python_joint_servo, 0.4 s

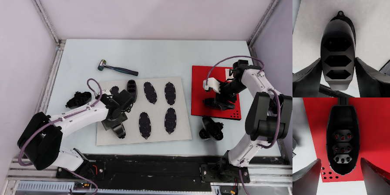R joints -8 101 72 -60 -20 -89, 316 -328 69, 6 33 -94, 99 -16 0, 68. L joints -41 83 49 -50 -23 -71, 204 176 59, 33 21 -92, 53 -85 -1, 53. Camera -160 21 945, 49 1 -87, 2 -100 0
right.servo_j([-0.135, 1.760, 1.252, -1.054, -0.347, -1.555])
right.gripper.move(0.068)
left.servo_j([-0.711, 1.440, 0.861, -0.876, -0.396, -1.237])
left.gripper.move(0.053)

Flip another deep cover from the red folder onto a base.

right.servo_j([-0.142, 1.806, 1.208, -0.972, -0.318, -1.560])
left.servo_j([-0.712, 1.448, 0.853, -0.845, -0.394, -1.237])
left.gripper.move(0.013)
